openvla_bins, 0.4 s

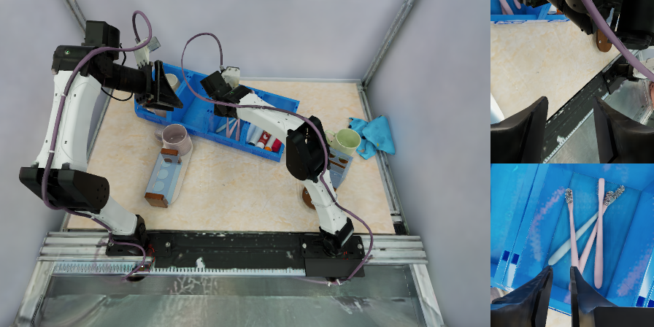R -71 -197 951, -3 -33 94, 99 11 7, 19. L -189 -158 695, 73 2 68, 68 2 -73, 45. Camera 874, 2 -49 -87

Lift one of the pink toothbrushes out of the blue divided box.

128 137 148 104 117 110 54 130 129 126 128 129 128 135
